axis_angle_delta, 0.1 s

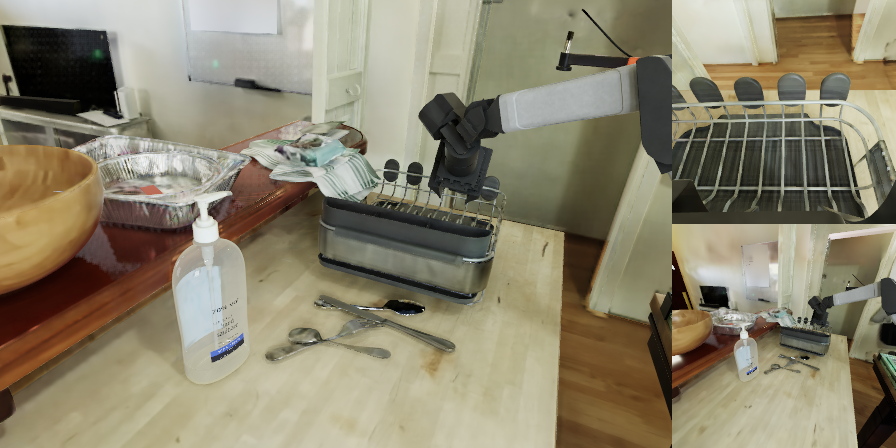R 460 -306 134, 10 -80 -59, -99 -7 -7, 50. Camera 325 557 474, 38 -81 -44, -90 -44 4

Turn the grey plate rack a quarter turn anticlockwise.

position: -0.3 -0.3 -1.1; rotation: 0.05 0.68 -0.74 1.4; gripper: 5.0
